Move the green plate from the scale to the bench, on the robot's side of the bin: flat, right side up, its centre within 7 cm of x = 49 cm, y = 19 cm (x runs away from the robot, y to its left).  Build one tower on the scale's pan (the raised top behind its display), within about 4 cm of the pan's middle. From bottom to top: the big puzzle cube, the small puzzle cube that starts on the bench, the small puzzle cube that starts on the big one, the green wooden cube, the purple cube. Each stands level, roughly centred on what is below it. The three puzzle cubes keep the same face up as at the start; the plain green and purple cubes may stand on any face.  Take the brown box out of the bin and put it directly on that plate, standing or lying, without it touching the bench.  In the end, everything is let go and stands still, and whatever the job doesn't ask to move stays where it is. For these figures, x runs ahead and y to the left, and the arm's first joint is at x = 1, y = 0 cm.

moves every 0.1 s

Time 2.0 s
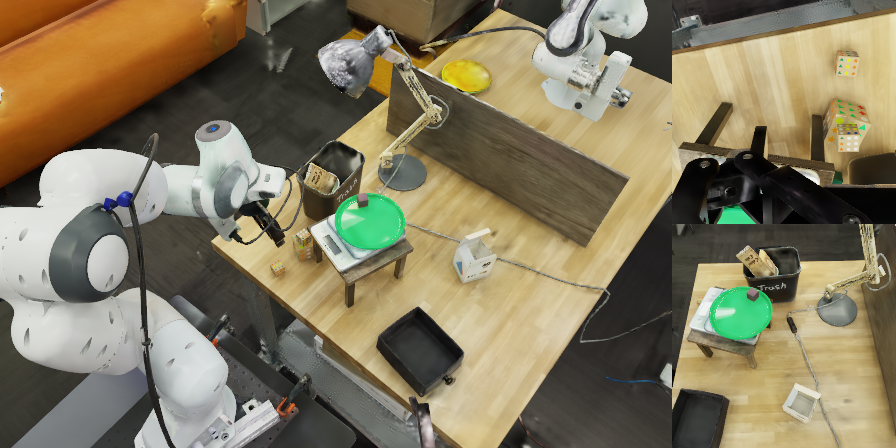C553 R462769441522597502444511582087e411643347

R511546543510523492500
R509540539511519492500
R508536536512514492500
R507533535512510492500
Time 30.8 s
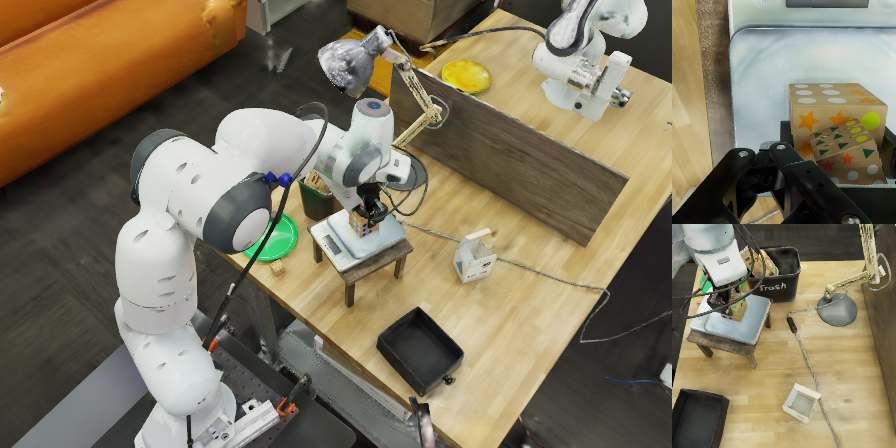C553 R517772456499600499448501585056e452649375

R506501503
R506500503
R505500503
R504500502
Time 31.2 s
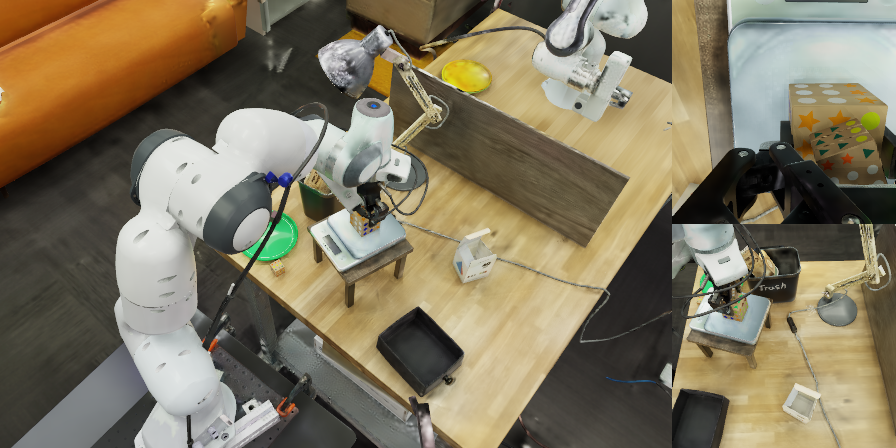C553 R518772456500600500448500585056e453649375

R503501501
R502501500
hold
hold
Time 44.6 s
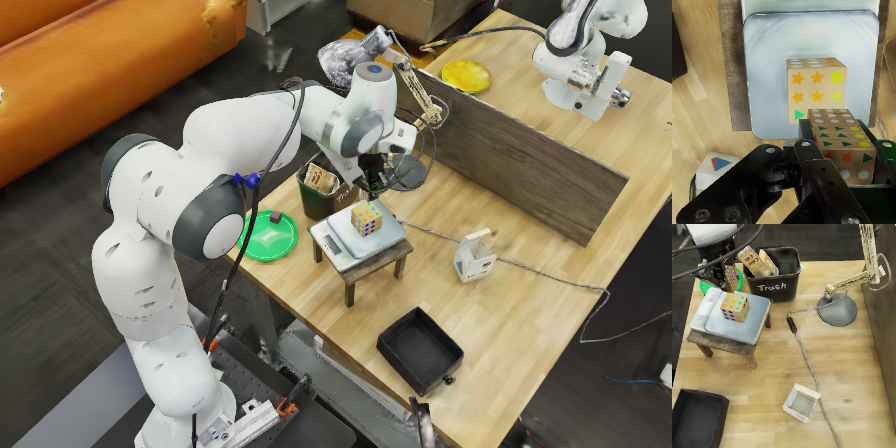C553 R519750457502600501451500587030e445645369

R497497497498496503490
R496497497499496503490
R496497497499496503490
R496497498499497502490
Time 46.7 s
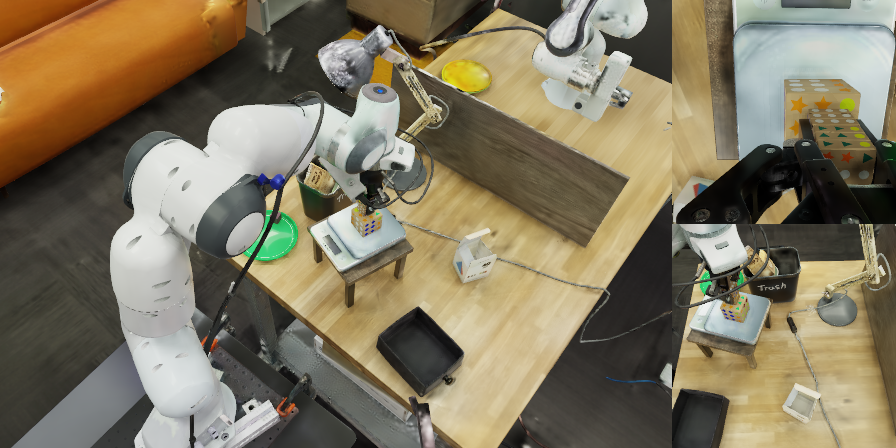C553 R517763457497600500447499585030e451648372

R504503499500501496490
R504502499500501496490
R504502499500501496490
R503502498500501497490
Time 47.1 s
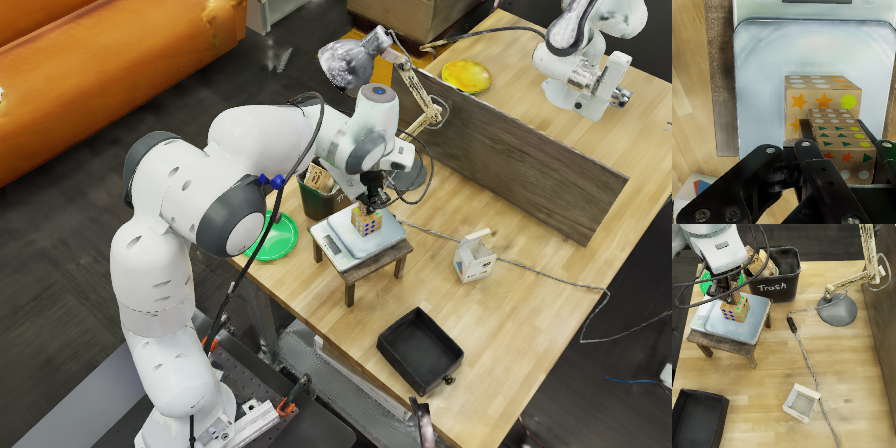C553 R518763457498600500447499585030e451648372

R501502498
R500500498500501498530
R500499498500501499530
R499487498500500499530
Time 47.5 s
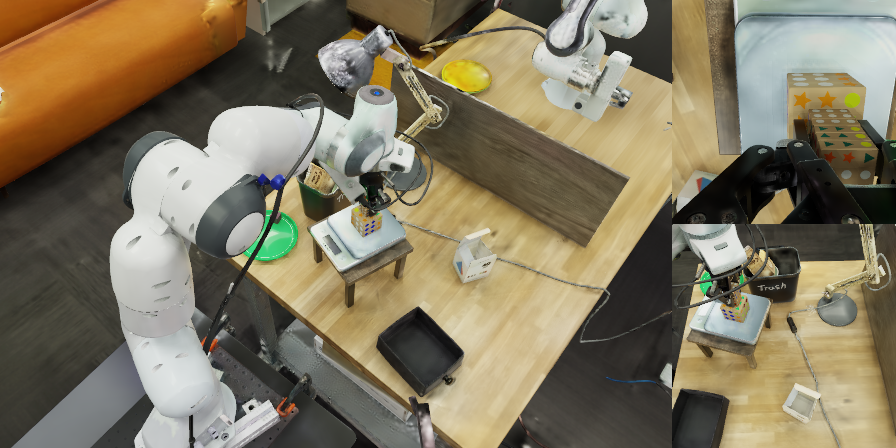C553 R519764457500600500448500585042e450647372

R499475498500500500522
R498455499500500500513
R497440498
R496443502499498502500
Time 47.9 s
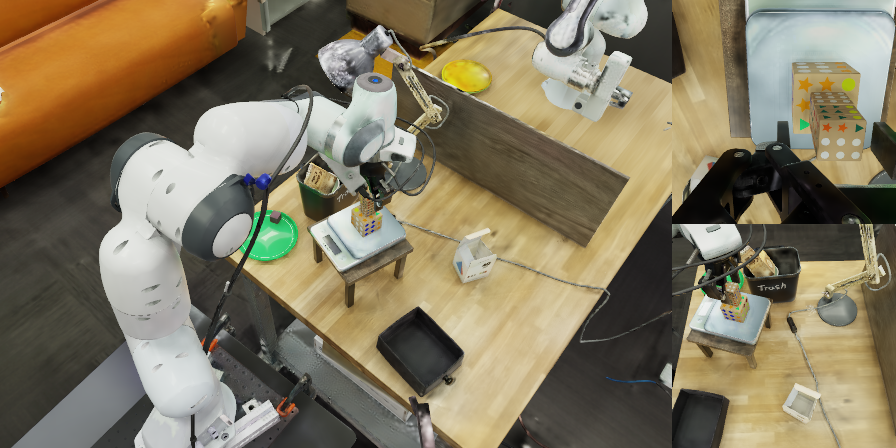C553 R520753456503600500448501586060e447646370

R495452505500496503500
R496472514502487504500
R498488521504478505500
R501503528505469506500
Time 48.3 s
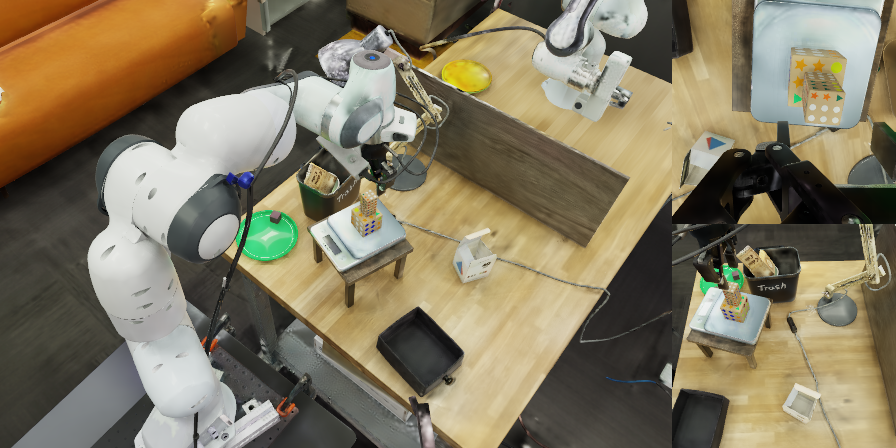C553 R520744458505600502439502579060e444645368

R503511535506462507500
R505518540508459507495
R506522544509457508495
R505525543509456508495
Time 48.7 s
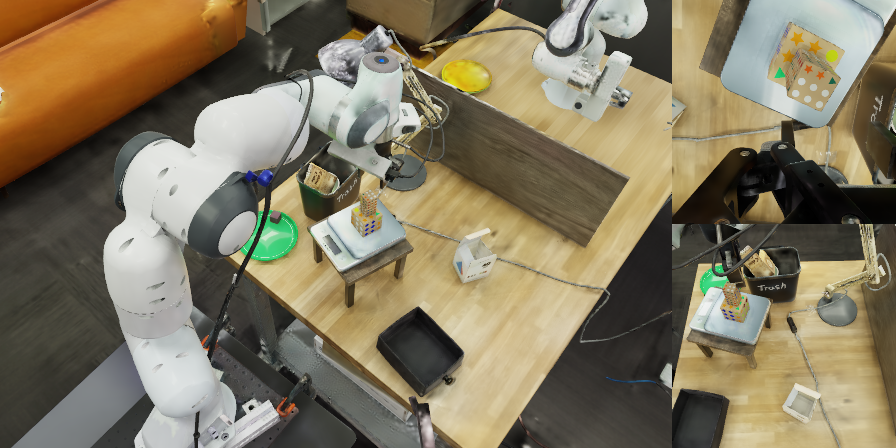C553 R521748465500600506413497550054e450647372

R505525543509456509500
R505526542509456509500
R505526542508456510500
R504528541508456511495
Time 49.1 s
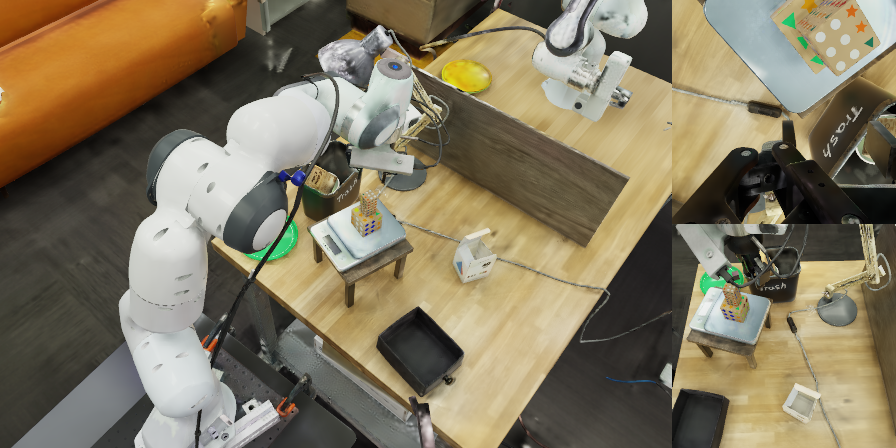C553 R521757474492599508401491508052e459653378

R503529540507456512495
R503532540506456513500
R503534540505456513500
R504540541504456513500
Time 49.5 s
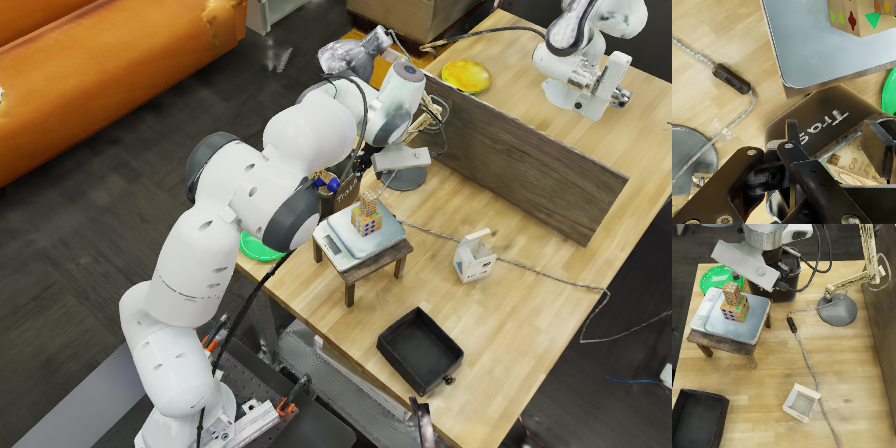C553 R520767483480598505408483466048e470664386

R503546543503456513500
R500554539502458512500
R496560535502461511500
R494555525502473509500
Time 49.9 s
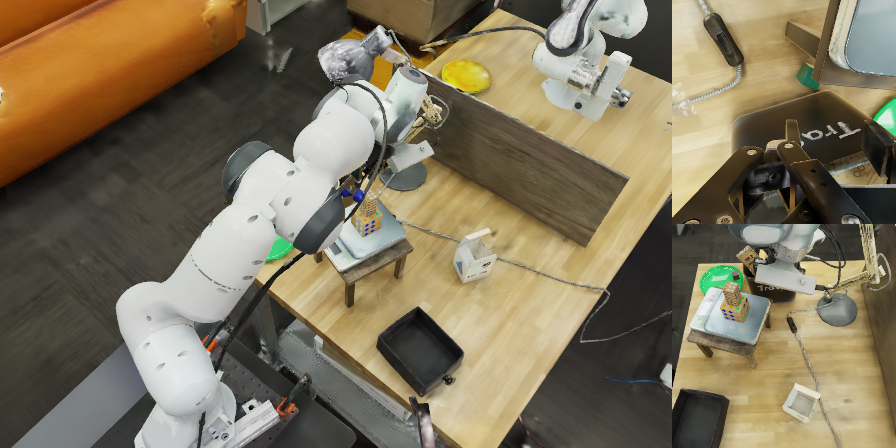C553 R517783492473596494429476434048e479680396

R494546516502483508500
R496532509502491506500
R498521504502494505500
R500509504502496503500
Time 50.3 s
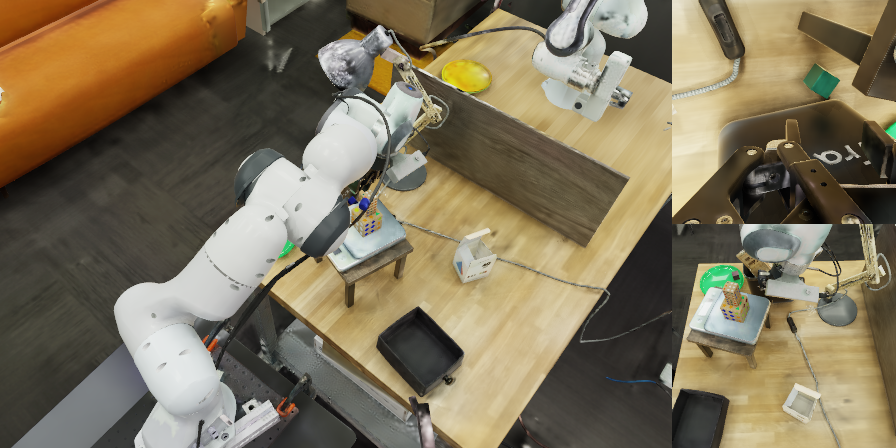C553 R515794493469595491437472428048e481689401

R501503505503497502500
R502500506503497502500
R502499506503497502500
R502499505503497502500
R502499505503497502500
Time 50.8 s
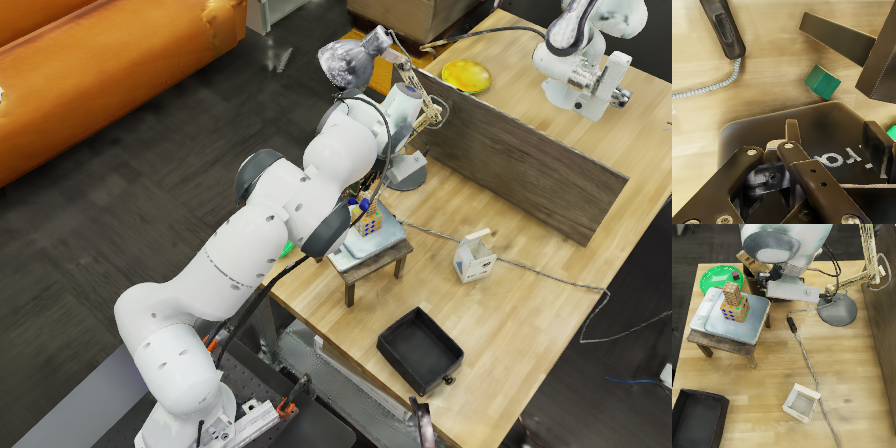C553 R515795493470595491438473427048e481689401

R501500505502498502500
R500501504502499502500
R499502503
hold
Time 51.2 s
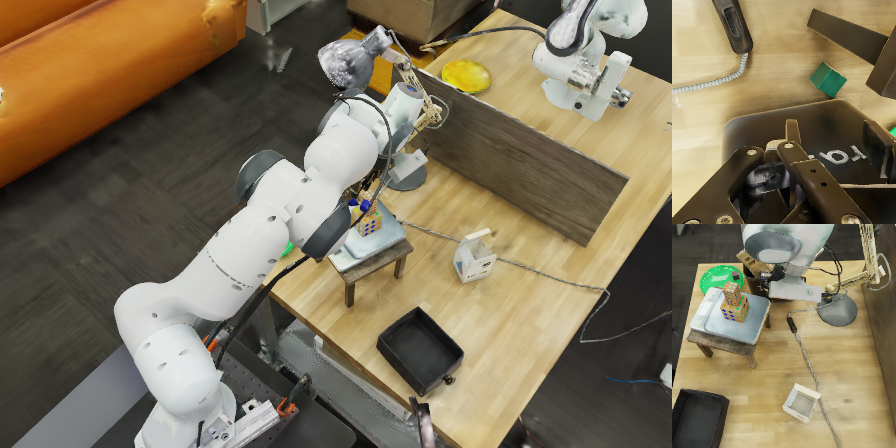C553 R515795494469595492439474425048e481690401

hold
R499498499
R499497498
R499497498
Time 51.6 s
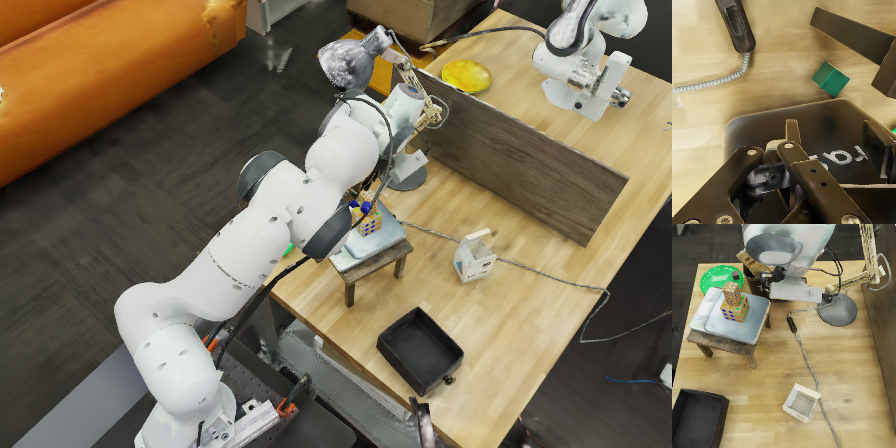C553 R516795495469595492439474425048e482691401

R498498498
R498498498
R498498499
R498499499
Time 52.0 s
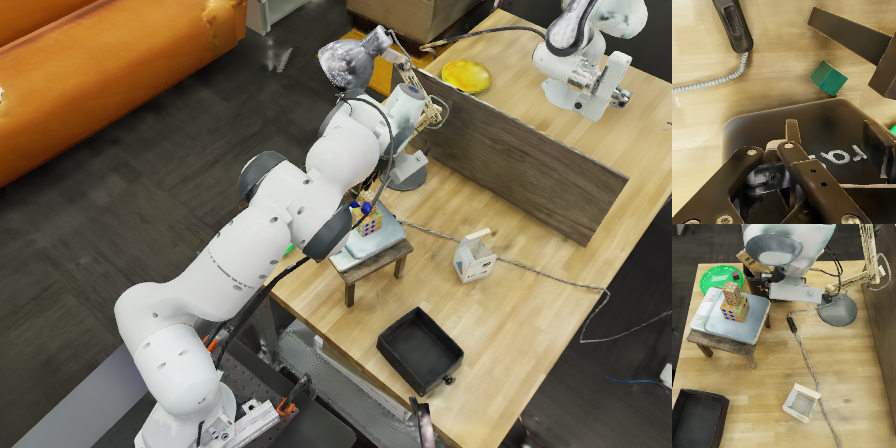C553 R515795495468594492439473425048e482691401

hold
hold
hold
R498506498498500500500
R497514498497501501500
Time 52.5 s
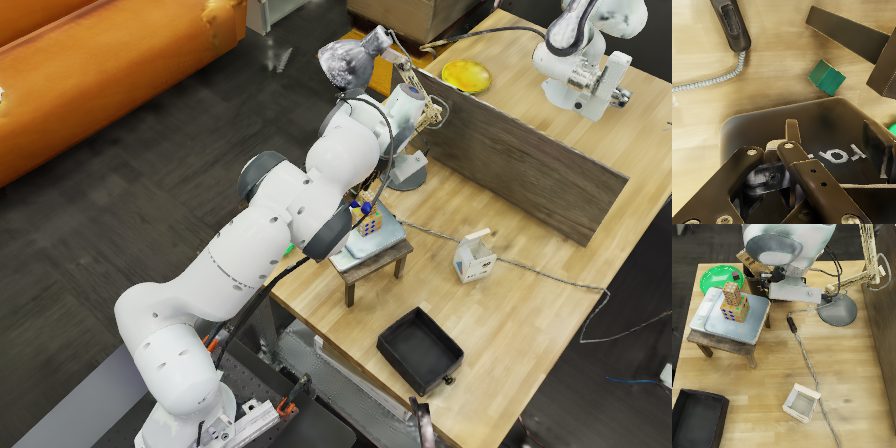C553 R515795494467594492439472425048e482691401

R494526496496501502500
R491538496495501502500
R490544496494501503500
R490545496493500503500
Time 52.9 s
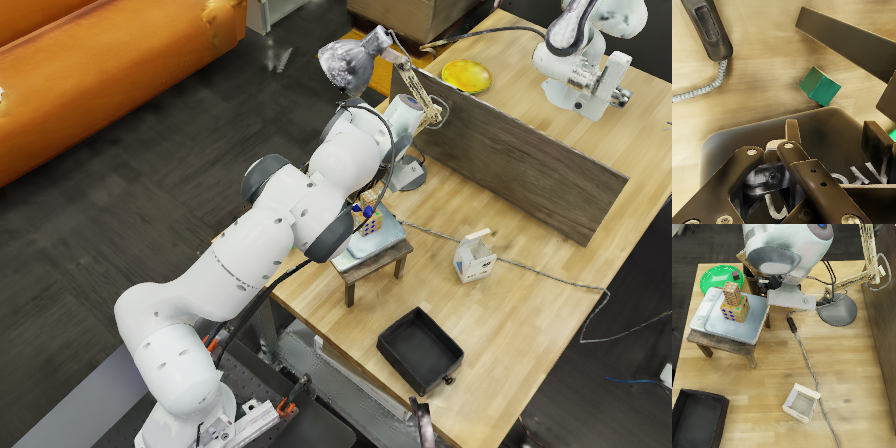C553 R511803491463592488441467426048e483695403

R492539497493499503500
R494534498493498503500
R496528499494497502500
R497525499496496501500
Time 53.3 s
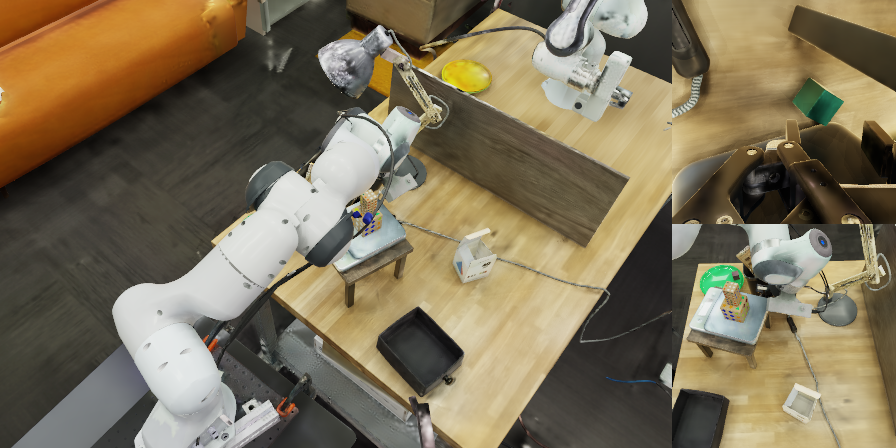C553 R507812489459589482444459428048e483703406

R498522498497494500500
R498520496498493499500
R499517496499492498500
R501515496499491497500
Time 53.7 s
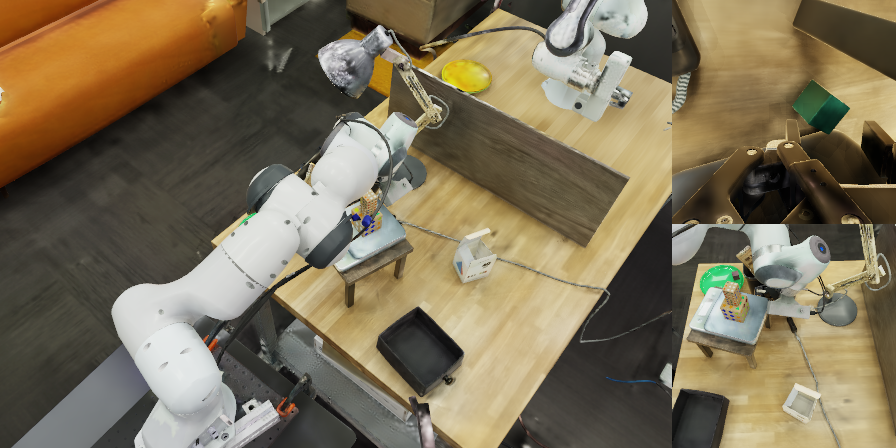C553 R505816489457588479449457425048e483706407

R503513497500490496500
R504512498501490495500
R504511498502490495500
R504511498503491495500
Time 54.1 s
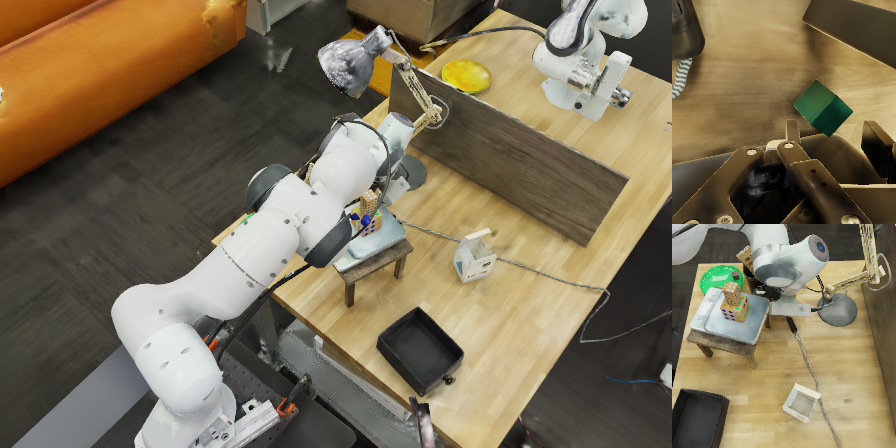C553 R504817488458588478456459420048e482706407

R504511498504491495500
R503510498505491496500
R503508496505491496500
R502506495505491497500
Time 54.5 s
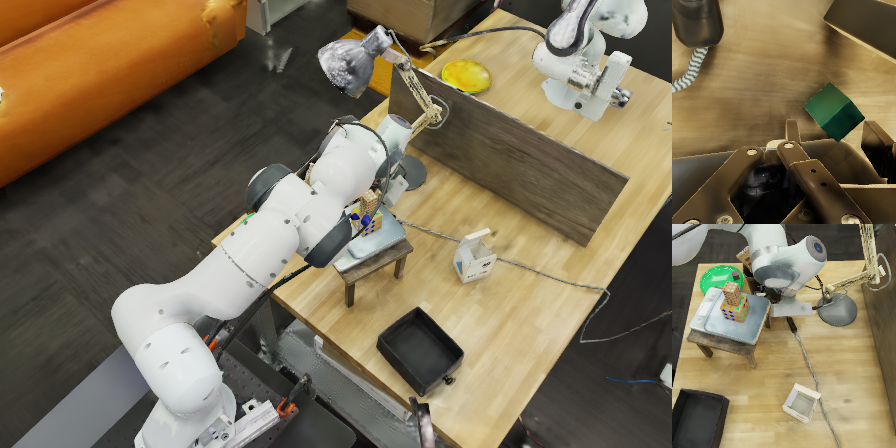C553 R504819489460589479462463415048e482706407

R501505494505491497500
R501505494505491497500
R501505495505491496500
R501504495505492495500
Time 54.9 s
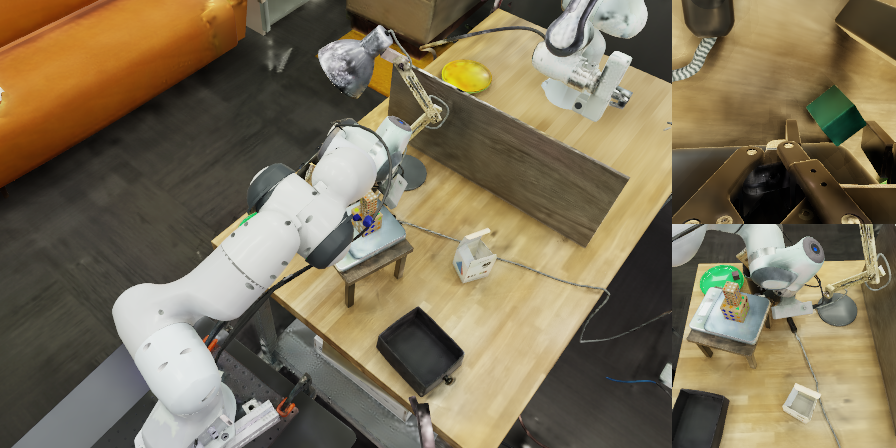C553 R504820489460590481468467411048e483705406

R500504495503494495500
R500503495502496496500
R500502496501497496500
R501502497501497496500
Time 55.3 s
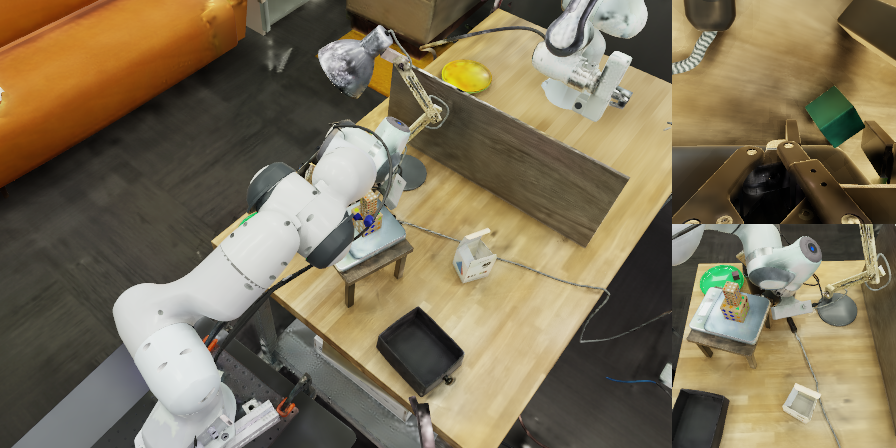C553 R504820488461590482470469410048e483703405

R504503499500500495500
R507502502499502495500
R508502502498506495500
R509502503497508494500
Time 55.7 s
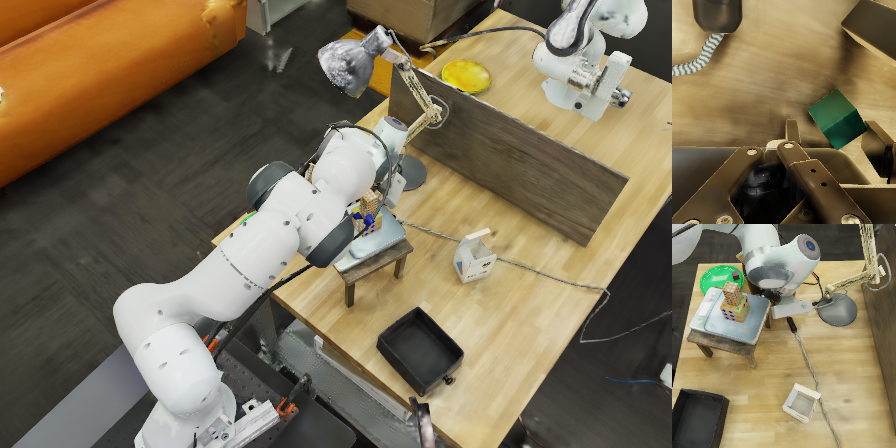C553 R505820489464592482470471409048e483702405

R510502503496510494500
R511502503496510493500
R512502504495510493500
R513502504495511493500
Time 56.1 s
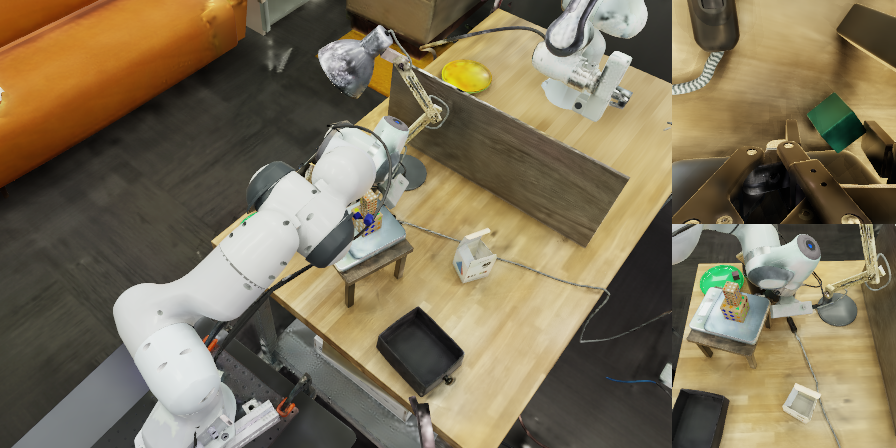C553 R506820489465592484461470413048e483702405

R514502506495511494500
R515502509496511494500
R516502512497511494500
R517503515497511495500
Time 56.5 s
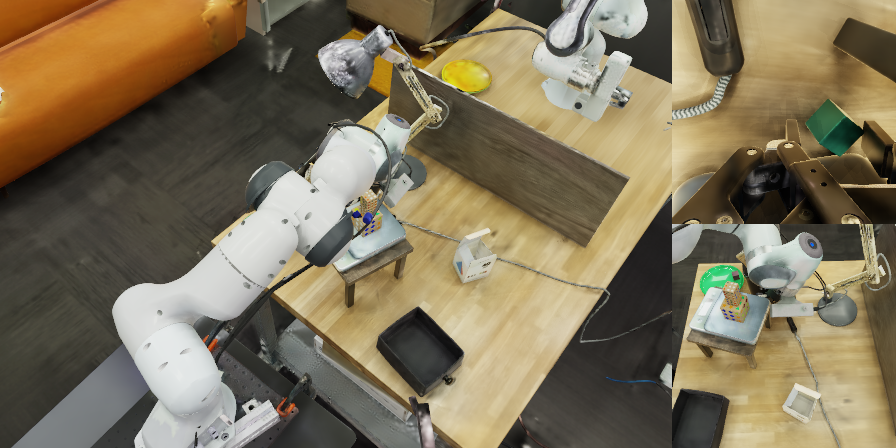C553 R509819490467593484454470417048e483702406

R517505519499510495500
R518505522500508496500
R516505522503506497500
R515506521504505497500
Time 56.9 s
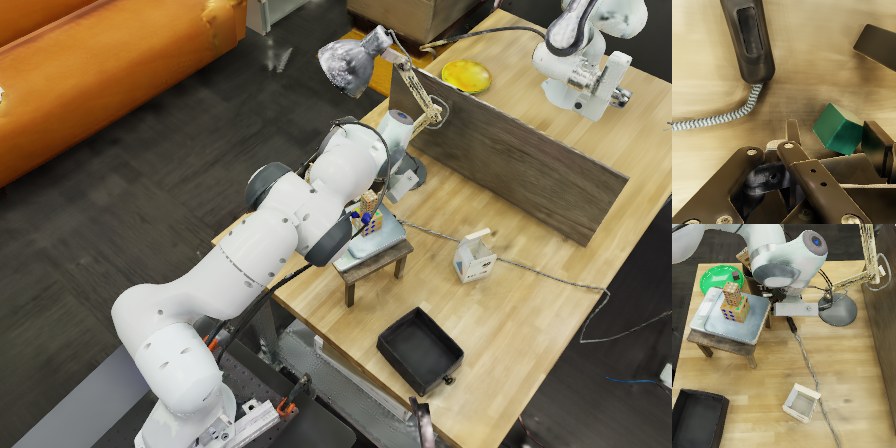C553 R514818494470595487448473419048e482704407

R511507516503505498500
R507508513502504499500
R504508510501504500500
R503508509501504500500
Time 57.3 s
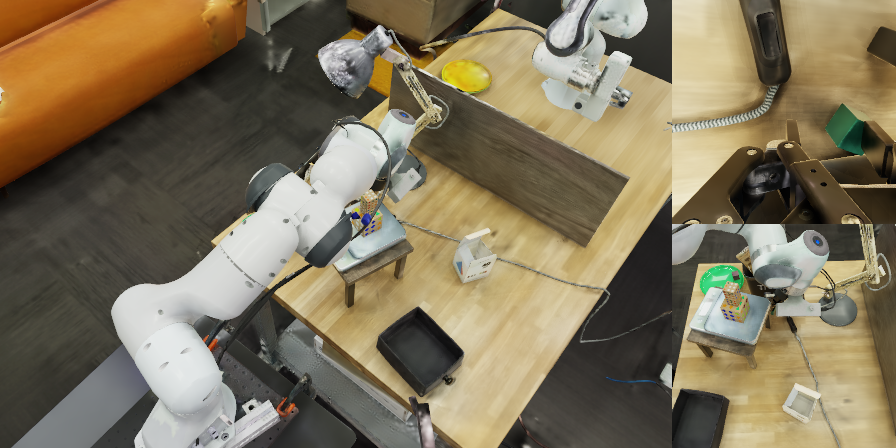C553 R515818496471595489447475419048e483705407

R503508508500503500500
R503508508500503500500
R502508507
R501508505
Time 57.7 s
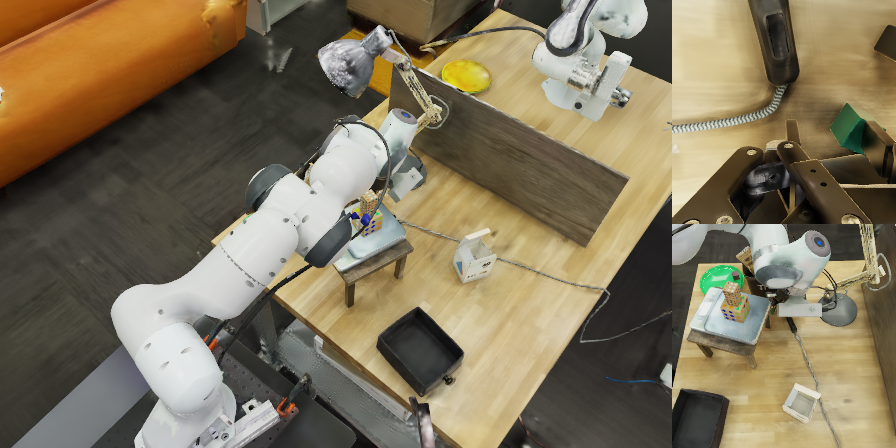C553 R516818497471595490446475420048e482706408

R499508504
R498508502
R497508501
R496508501
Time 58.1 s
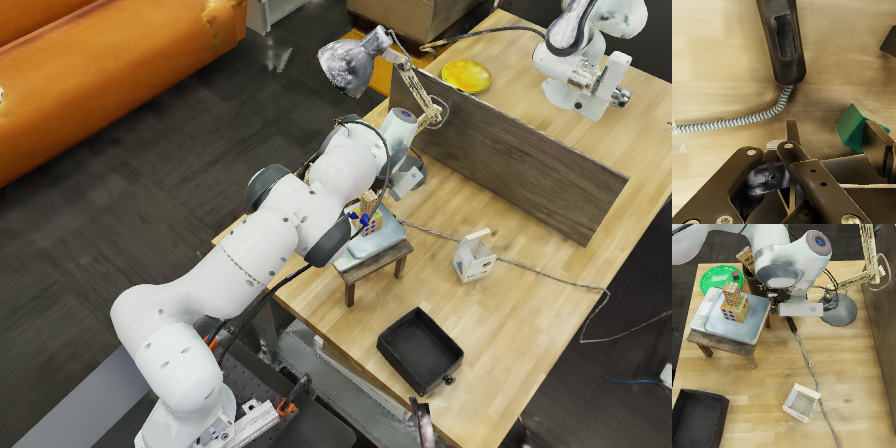C553 R517818498471595491445476420048e482707408

R496508500
R496508500
R495508500
R495508500
R495508500
R495508500
R496504500
R496500499
R497496499
R497492499
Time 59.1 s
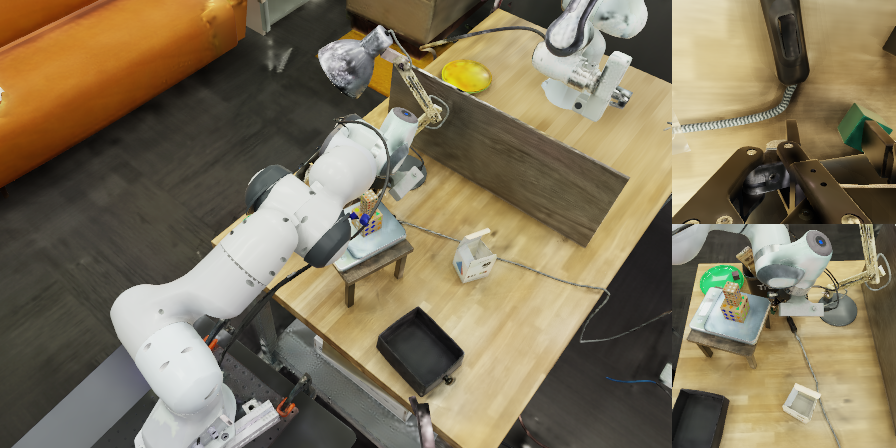C553 R517818498471595491445476420048e482707408

R495488497498502502500
R494483494496502503500
R491482489494503505500
R489481485492504506500
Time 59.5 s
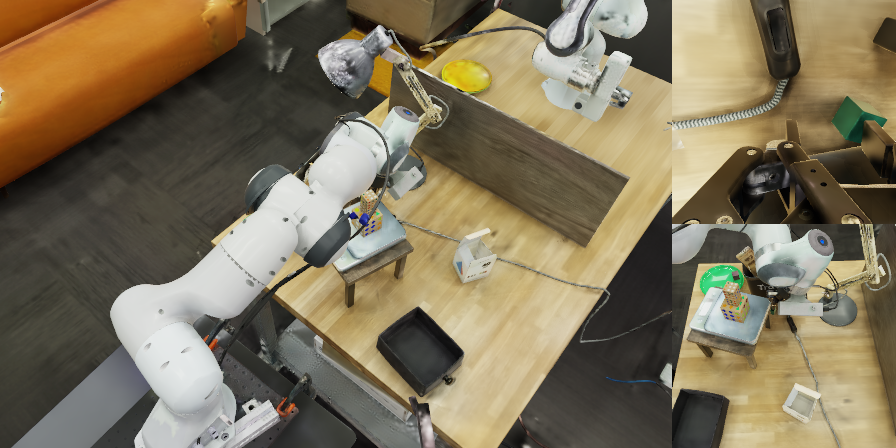C553 R515817498469594490444473422048e482707408

R488484484492504506500
R488487484493503506500
R491490488494502504500
R494491491496501502500
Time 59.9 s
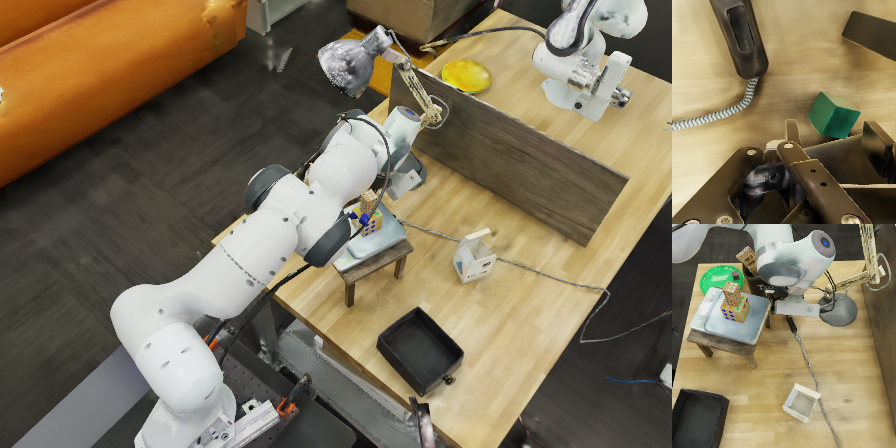C553 R513815495464592486444467424048e482707408

R497491493497501501500
R498491494
R498491494
R498491494
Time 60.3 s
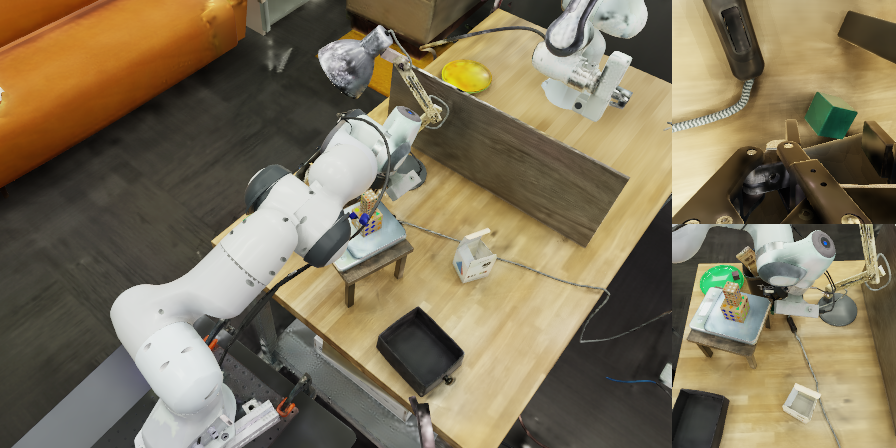C553 R512815494464592485443466425048e482707408

R498492495
R499492496
R500494497
R500497497
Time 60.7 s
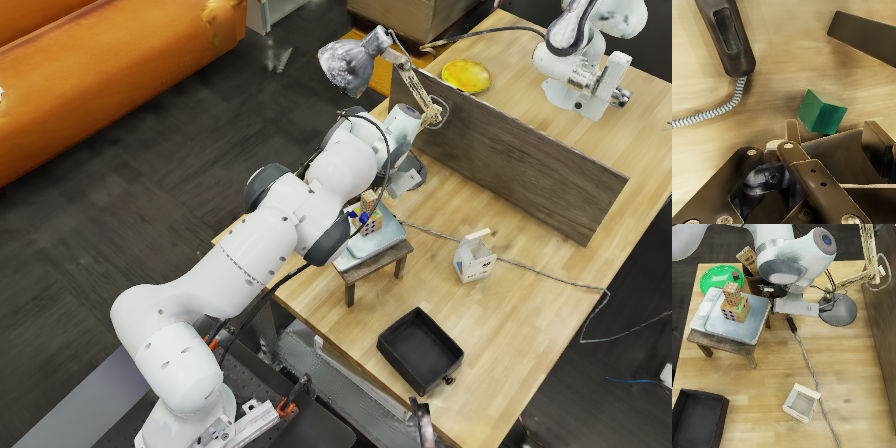C553 R512813494463592484443465426048e482706408

R500500498
R499502498
R498502498
R498502499
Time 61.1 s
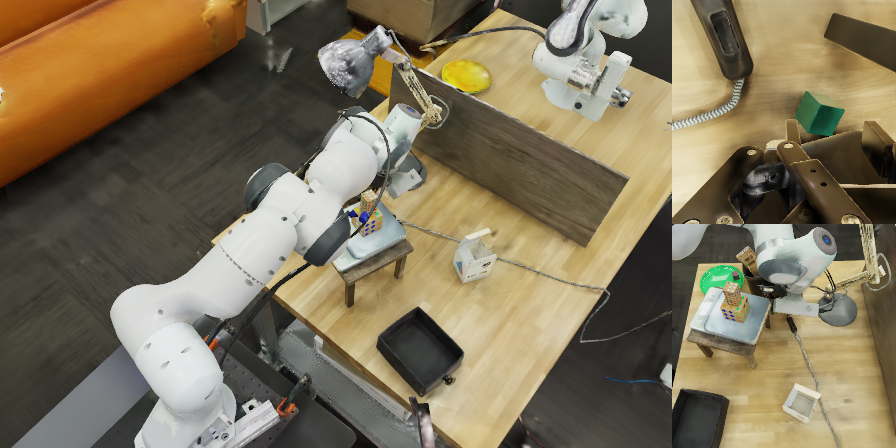C553 R512813493463592484443464426048e482706408

hold
hold
hold
hold
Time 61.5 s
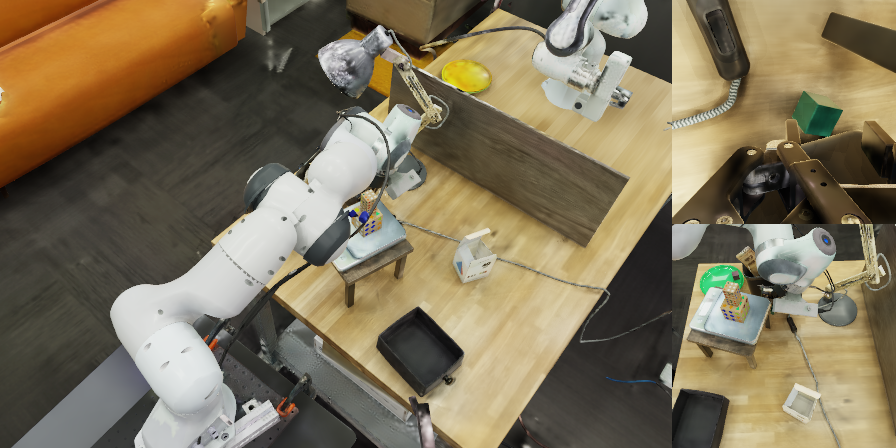C553 R512813493463591483443464426048e482706408

hold
hold
hold
hold
R500505500501498500500
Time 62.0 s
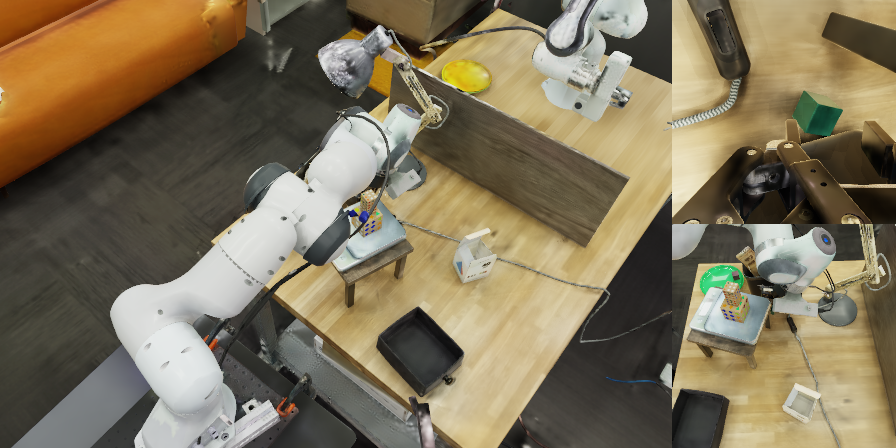C553 R512813493463592484443464426048e482706408

R499509499500496500500
R498511498500494500500
R499512499501492499500
R499515499501492499500
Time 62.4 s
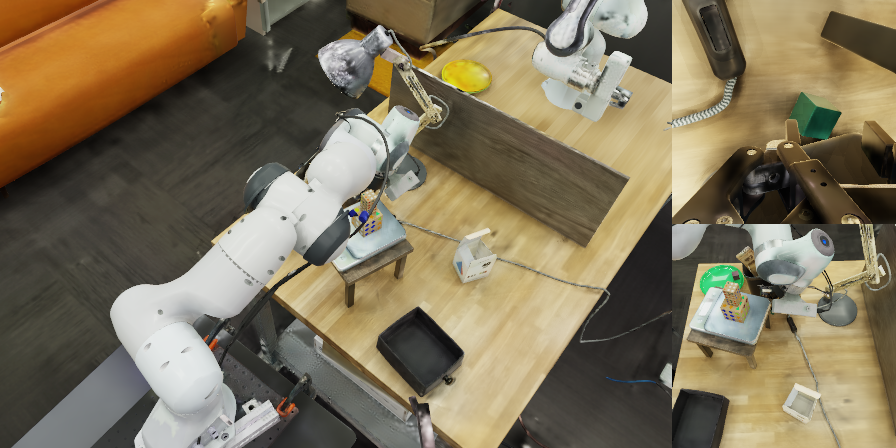C553 R511815492463591483445464425048e481706408

R499517499501492499500
R500518499500494499500
R500519499500495498500
R502517500501495498500
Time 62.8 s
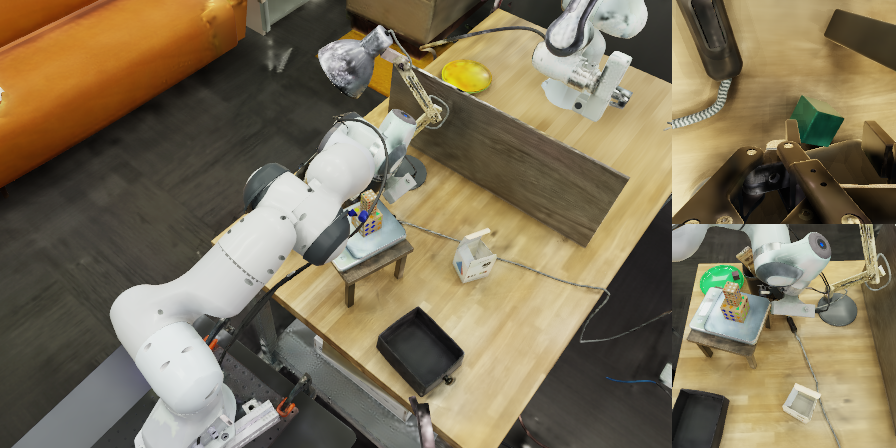C553 R509818492463591482447463423048e481706408

R503513500501496498500
R504510500500496498500
R504507501500496498500
R504506501500496498460
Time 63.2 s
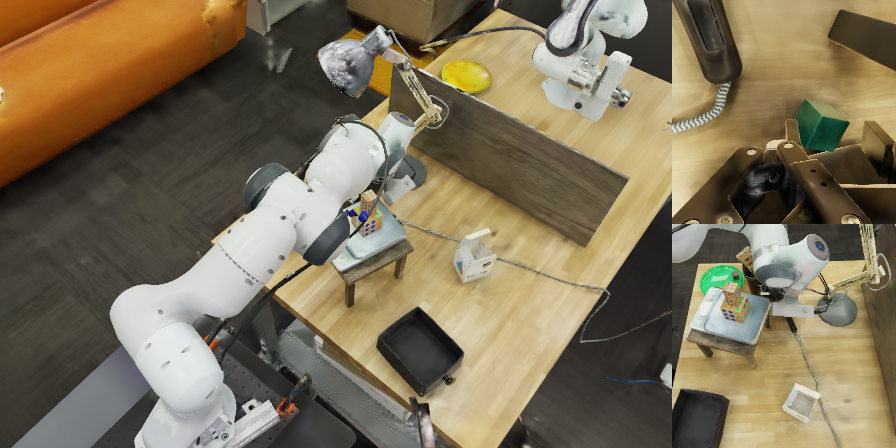C553 R509819491464591482447464423046e481706408

R504506501500496499460
R504506502500496499460
R503505502501498499465
R502506502500499500467
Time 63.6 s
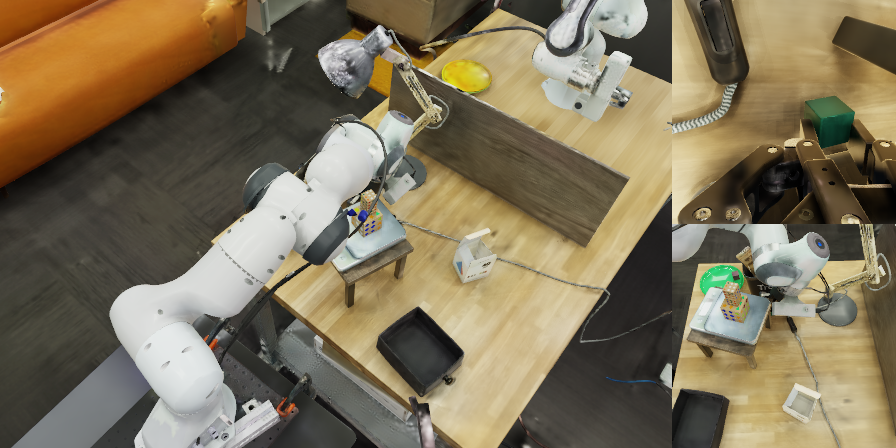C553 R510819491466592481449465421028e481706409

R500506502500499501472
R500506502500500501472
R500506502500500500472
R500506502
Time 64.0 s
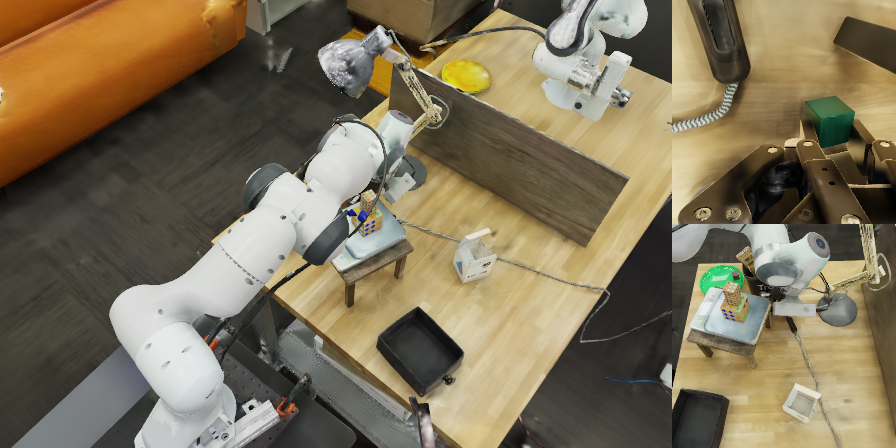C553 R510819491466592480450464421027e481707409

R500506501
R500506501
R500506501
R500506501
R500506501
R500506501
R500506501
R500506501
R500506501
R500506501
R500506501
R500506501
R500506501
R500506501
R500506501
R500506501
R500505501501501501514
R500504501501501501513
R500505500501500500513
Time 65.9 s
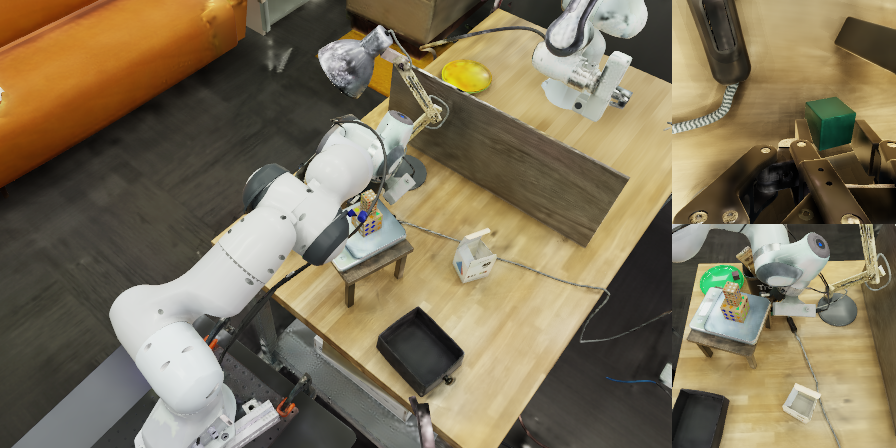C553 R510820491466592480450464421037e481707409

R500504500502498499506
R501500499503497498500
R501501498503497498500
R499501497502498499500
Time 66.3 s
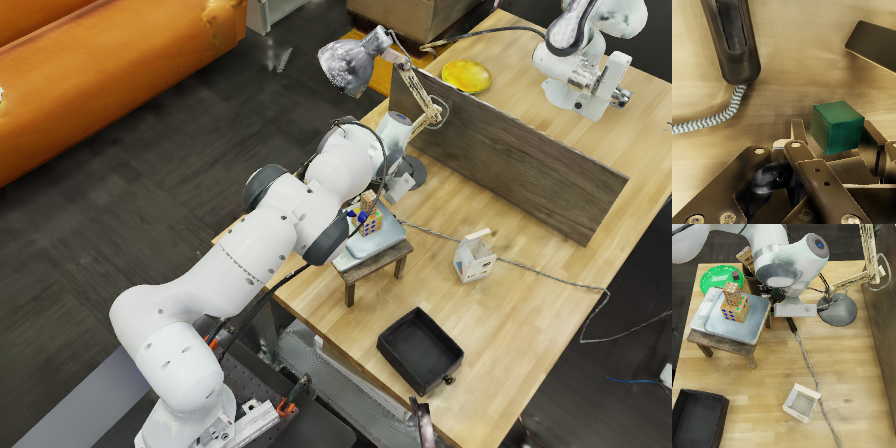C553 R511821492467593481452466419040e481708409

R498501496
R497501496
R497501496
R497501496501500499460
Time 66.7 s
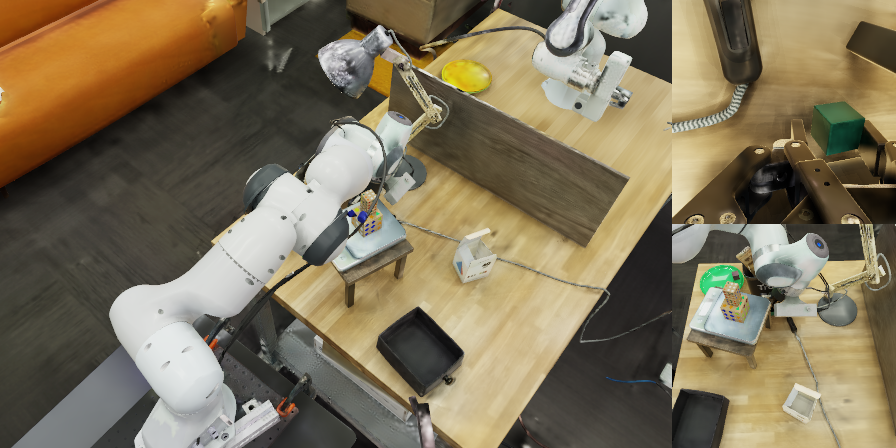C553 R511821492468593481453467418039e481707409

R497501496501500499460
R496500495501500500463
R495500493500500500471
R495500493499500501471
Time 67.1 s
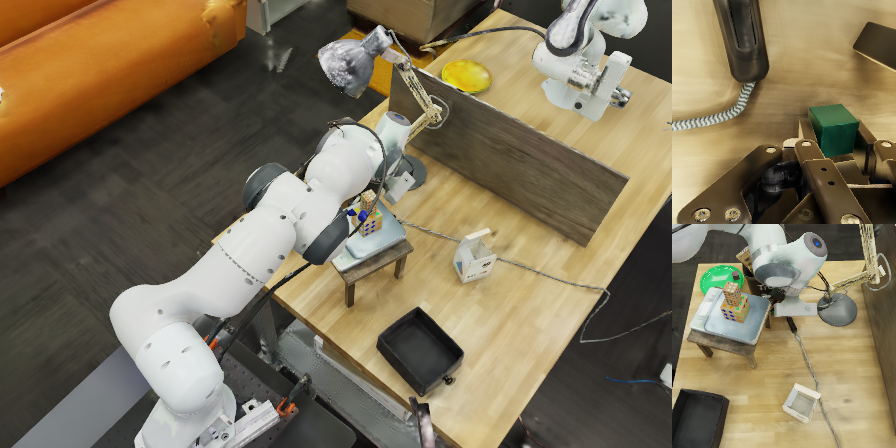C553 R511821492469594483453469418029e481706409

R495500493499500501471
R496500494
R497501496
R498501497499501501473
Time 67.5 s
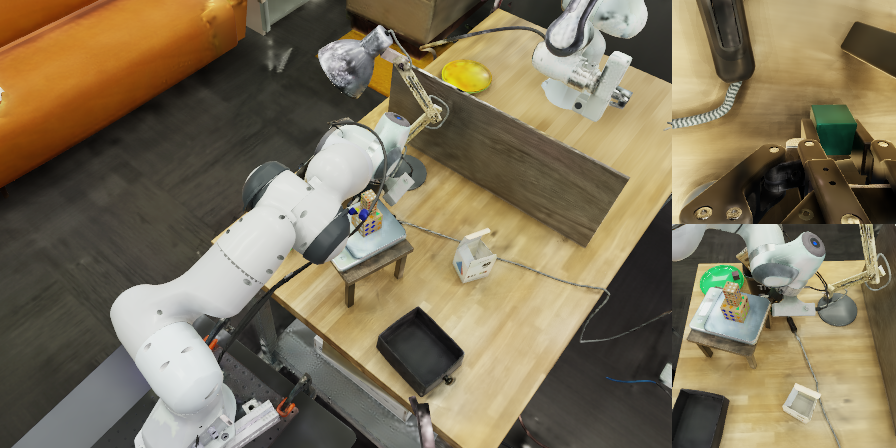C553 R510820491469593482453468418026e481704408

R499502499499501501474
R499502499499501501475
R500503500
R500503500
R500503500
R500503500
R501500501
R502497503
R504493505499503501490
R506489507499504501490
R507486508499505501490
R508483510499505501490
